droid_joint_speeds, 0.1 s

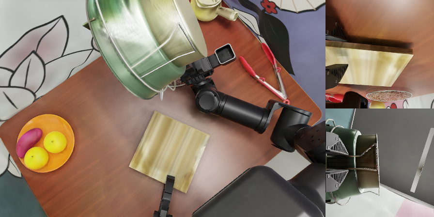R joints -7 -20 28 -94 -85 -45 76, 400 -143 373, 11 34 93, 96 -30 0, 29. L joints 72 32 -6 -147 83 15 12, 145 58 34, 50 -63 -59, 36 -47 81, 46. Camera 216 31 920, 16 -12 -98, -61 -79 0

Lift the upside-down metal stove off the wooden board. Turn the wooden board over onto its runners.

[0.00, 0.00, 0.00, 0.00, 0.00, 0.00, 0.00, 1.00, 0.61, 0.13, 0.38, -0.16, 0.07, -0.16, -0.56, 0.57]
